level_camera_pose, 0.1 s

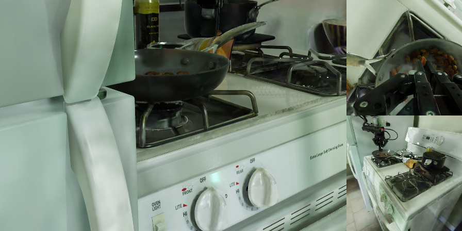R 52 79 659, -3 100 -2, -28 -3 -96, 9. Camera 209, 0 30 95, 100 0 0
R513520415497600498472497404009

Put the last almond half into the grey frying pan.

R502522413499600500470500404000
